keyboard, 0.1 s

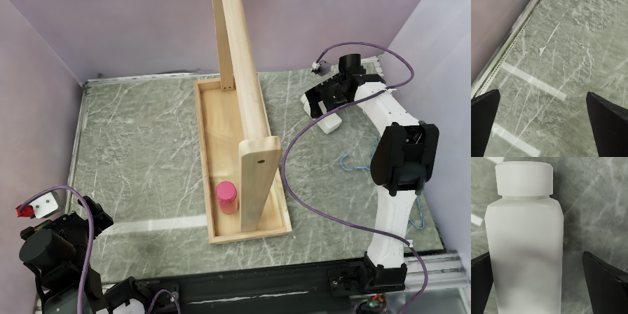R 289 800 528, -26 86 44, 84 -2 54, 86. L -393 650 126, -49 44 75, 84 0 55, 86. Camera 833, -2 92 40, 100 2 0

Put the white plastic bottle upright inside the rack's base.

-
